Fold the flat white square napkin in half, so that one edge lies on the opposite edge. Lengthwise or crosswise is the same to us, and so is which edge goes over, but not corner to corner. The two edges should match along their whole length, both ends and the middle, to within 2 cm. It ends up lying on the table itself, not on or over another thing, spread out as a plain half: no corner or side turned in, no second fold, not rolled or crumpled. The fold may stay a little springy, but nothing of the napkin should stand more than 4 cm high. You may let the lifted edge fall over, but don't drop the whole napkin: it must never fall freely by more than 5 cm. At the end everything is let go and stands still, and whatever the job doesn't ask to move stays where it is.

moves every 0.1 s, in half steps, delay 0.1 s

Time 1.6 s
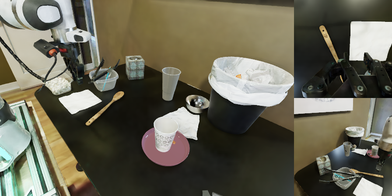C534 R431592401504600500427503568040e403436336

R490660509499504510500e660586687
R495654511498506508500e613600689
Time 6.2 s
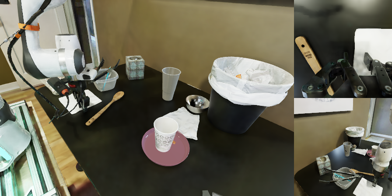C534 R429626402500600499428501569040e420458377

R500500500500500500500
hold
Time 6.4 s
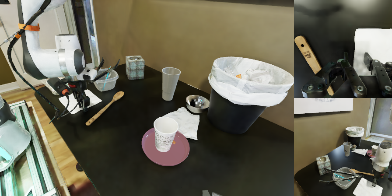C534 R429626402500600499428500569040e420458377

hold
hold
R500502500500500500460
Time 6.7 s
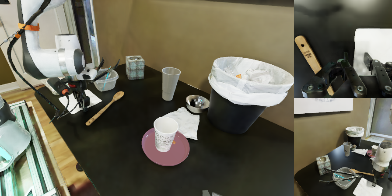C534 R429625402500600499428501569040e420458377

R500502500500500500460
R500502500500500500462
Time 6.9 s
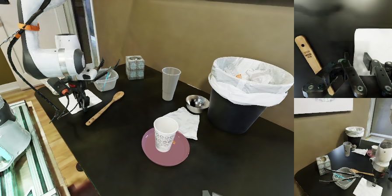C534 R429625402500600499428500569028e420458377

R499502498500500500471
R499504498500500500481
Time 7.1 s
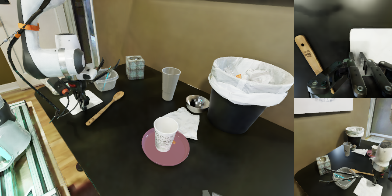C534 R429625402500600500428500569014e420458377

R499504498500500500490
R500504500500498500491
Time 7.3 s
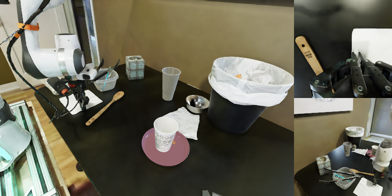C534 R429625402500600499428501570009e420458377

R499504503500498500491
R499504503500498500491
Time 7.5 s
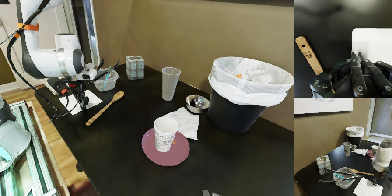C534 R429625402500600499428501570009e420458377

R499504503
R498504501
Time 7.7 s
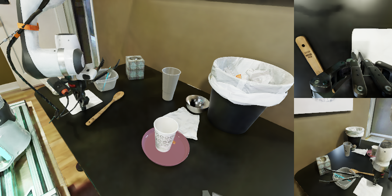C534 R429625402500600499428501569009e420458377

R500504500
hold
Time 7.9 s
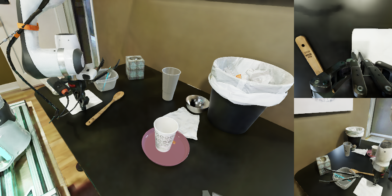C534 R429625402500600499428501569009e420458377

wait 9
R503488498
R507472496501502502491
R518446483497502495491
R530420473491502490491
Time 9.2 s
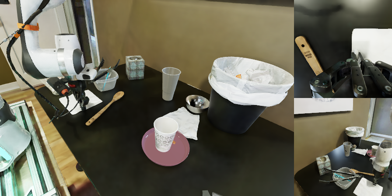C534 R430625402500600499428501570009e420457376

R541402460483502482491
R545392455483500478491
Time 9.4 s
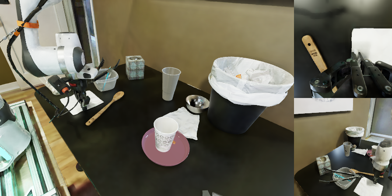C534 R432623400502600495428505570009e420455373

R544400454482500476491
R537414455480498475491
